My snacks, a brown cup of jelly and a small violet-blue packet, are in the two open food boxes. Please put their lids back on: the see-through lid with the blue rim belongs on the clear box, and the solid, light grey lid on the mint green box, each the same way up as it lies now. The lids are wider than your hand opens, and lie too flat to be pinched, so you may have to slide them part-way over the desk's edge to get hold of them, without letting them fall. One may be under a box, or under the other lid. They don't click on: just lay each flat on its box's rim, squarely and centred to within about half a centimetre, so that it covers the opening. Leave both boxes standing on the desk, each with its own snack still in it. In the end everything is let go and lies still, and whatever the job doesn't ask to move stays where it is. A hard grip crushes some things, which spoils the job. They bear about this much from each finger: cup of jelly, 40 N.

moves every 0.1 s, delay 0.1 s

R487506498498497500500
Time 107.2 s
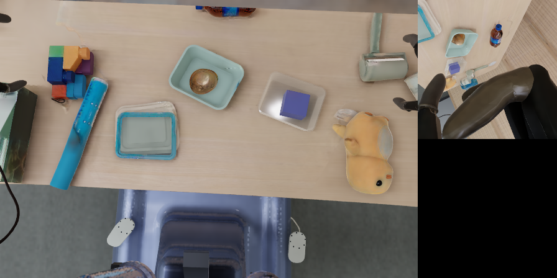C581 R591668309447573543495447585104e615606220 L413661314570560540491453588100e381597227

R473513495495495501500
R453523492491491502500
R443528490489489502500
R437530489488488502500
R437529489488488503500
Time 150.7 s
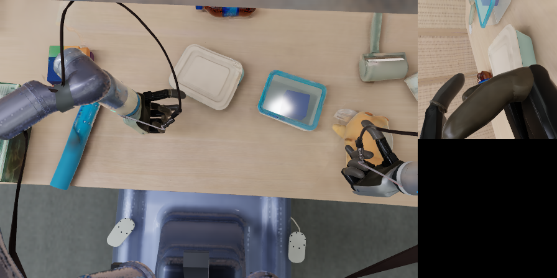C581 R578692281501534594500594466095e616606209 L482711305579533551473595482062e412627264

L472480493500500500529
L478485495500499500518
L489492497500499500510
L495497500
hold
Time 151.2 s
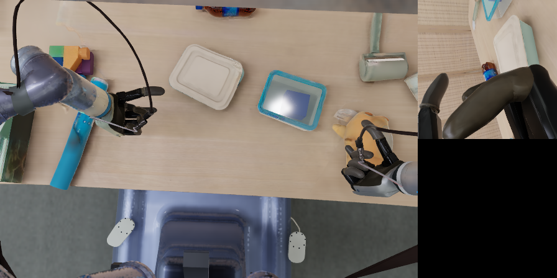C581 R578692281501534594500594466095e616606209 L472704302579533552473595482094e402621259

hold
hold
hold
hold
hold
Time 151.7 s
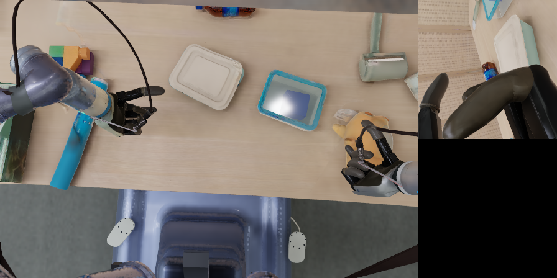C581 R578692281501534594500594466095e616606209 L471703302579533552473595482094e402621259

hold
hold
hold
hold
hold
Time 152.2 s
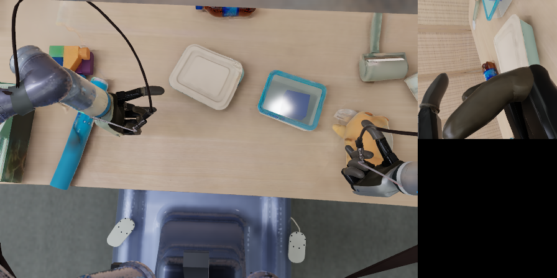C581 R578692281501534594500594466095e616606209 L471703303579533552473595482094e402621259

hold
hold
hold
hold
hold
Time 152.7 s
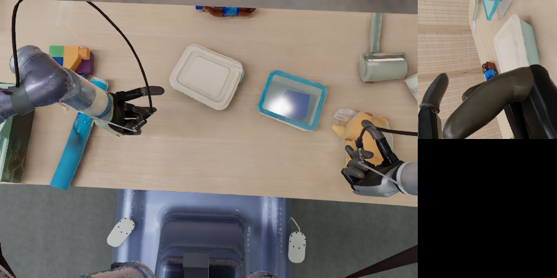C581 R578692281501534594500594466095e616606209 L471703303579533552473595482094e402621259

done
